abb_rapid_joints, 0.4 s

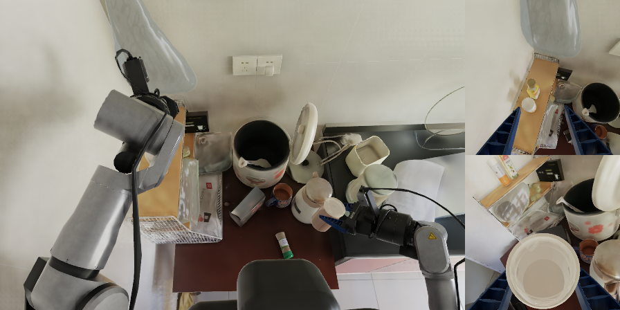R joints 7 -57 -27 -113 67 -72 59, 346 -252 412, 43 77 -47, 69 -62 -37, 63. L joints 7 166 33 -72 -49 -67 -134, 505 238 756, 67 23 -70, 32 -95 0, 56. Camera 71 44 1332, 47 0 -88, -3 -100 -2
T_ROB_R: MoveAbsJ [7.2,-57.5,-26.9,-113.5,67.4,-71.6,58.5], vmax, fine, tool0;
T_ROB_R: g_MoveTo 63.3;
T_ROB_L: MoveAbsJ [7.2,165.7,32.8,-72.4,-48.8,-67.3,-134.0], vmax, fine, tool0;
T_ROB_L: g_MoveTo 56.5;

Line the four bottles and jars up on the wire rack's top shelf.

T_ROB_R: MoveAbsJ [-14.6,-66.0,-10.2,-117.0,63.1,-65.6,71.2], vmax, fine, tool0;
T_ROB_R: g_MoveTo 22.8;
T_ROB_L: g_MoveTo 57.4;
